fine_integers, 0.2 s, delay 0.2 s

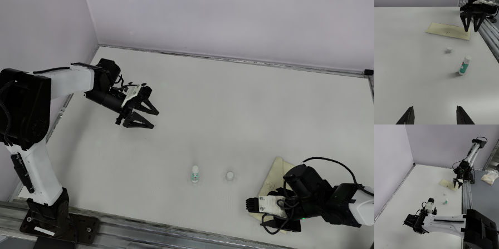R 117 -146 39, 5 57 -82, -98 -11 -14, 45. L 308 203 152, -7 -90 -44, -100 8 0, 47. Camera -215 9 863, 59 10 -80, 16 -99 0
11657,-14603,3942,-19823,16891,4750,4539,30833,20340,15214,14581,-15857,9142,4719

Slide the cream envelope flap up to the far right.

11521,-15418,1509,-20101,17440,4888,4618,30828,20340,15214,14580,-15856,9141,4800
